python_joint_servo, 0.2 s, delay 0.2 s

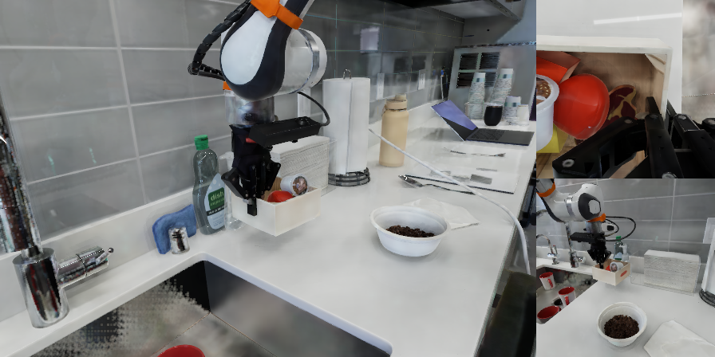R joints -5 13 9 -131 -3 144 9, 530 37 107, -1 0 -100, 5 100 0, 5. Camera 100 453 370, 65 -69 -32, -74 -68 -4
arm.servo_j([-0.090, 0.223, 0.155, -2.286, -0.057, 2.505, 0.149])
arm.gripper.move(0.005)

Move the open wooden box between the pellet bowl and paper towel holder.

arm.servo_j([-0.146, 0.138, 0.150, -2.408, -0.030, 2.545, 0.037])
arm.gripper.move(0.000)
